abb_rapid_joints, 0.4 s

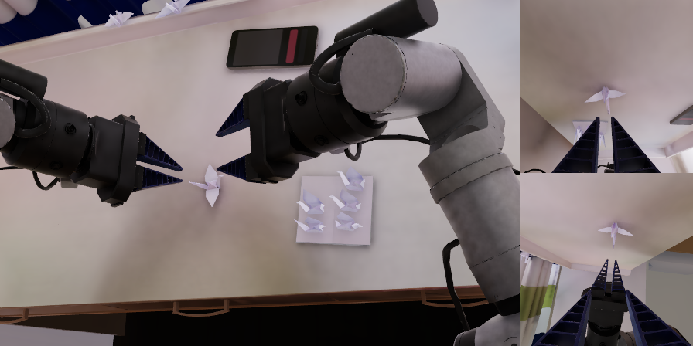R joints -35 -23 15 -81 -82 73 13, 406 20 137, 8 82 -57, -99 0 -14, 45. L joints -42 41 -27 -83 73 82 -29, 406 121 78, 0 -41 -91, 100 -1 1, 17. Camera 139 -222 726, 35 29 -89, -1 -95 -31
T_ROB_R: MoveAbsJ [-35.3,-23.2,15.1,-81.2,-81.9,72.6,12.5], vmax, fine, tool0;
T_ROB_R: g_MoveTo 45.1;
T_ROB_L: MoveAbsJ [-42.2,40.7,-27.2,-83.2,72.9,82.2,-28.7], vmax, fine, tool0;
T_ROB_L: g_MoveTo 16.7;

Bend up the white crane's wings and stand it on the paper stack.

T_ROB_R: g_MoveTo 46.3;
T_ROB_L: MoveAbsJ [-43.1,36.5,-30.7,-76.1,69.5,79.1,-26.5], vmax, fine, tool0;
T_ROB_L: g_MoveTo 17.6;
